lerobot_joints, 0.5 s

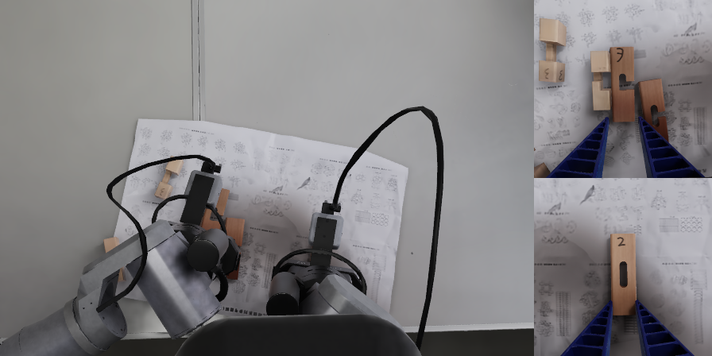R joints -4 -14 49 -121 13 96 -30, 228 -87 15, 37 -7 -93, -18 -98 0, 28. L joints -20 27 -47 -119 14 92 46, 276 79 27, 29 -9 -95, -28 -96 1, 37. Camera 143 -8 1129, 20 -1 -98, -3 -100 0
{"right_j1.pos": -3.5, "right_j2.pos": -14.5, "right_j3.pos": 49.4, "right_j4.pos": -120.9, "right_j5.pos": 13.0, "right_j6.pos": 96.1, "right_j7.pos": -30.1, "right_grip.pos": 27, "left_j1.pos": -19.8, "left_j2.pos": 27.2, "left_j3.pos": -47.0, "left_j4.pos": -118.9, "left_j5.pos": 14.4, "left_j6.pos": 92.2, "left_j7.pos": 46.1, "left_grip.pos": 36}

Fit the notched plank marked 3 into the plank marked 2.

{"right_j1.pos": -4.4, "right_j2.pos": -15.2, "right_j3.pos": 50.1, "right_j4.pos": -120.9, "right_j5.pos": 12.3, "right_j6.pos": 96.4, "right_j7.pos": -28.7, "right_grip.pos": 0, "left_j1.pos": -19.9, "left_j2.pos": 26.6, "left_j3.pos": -47.9, "left_j4.pos": -115.8, "left_j5.pos": 13.0, "left_j6.pos": 89.6, "left_j7.pos": 46.2, "left_grip.pos": 0}
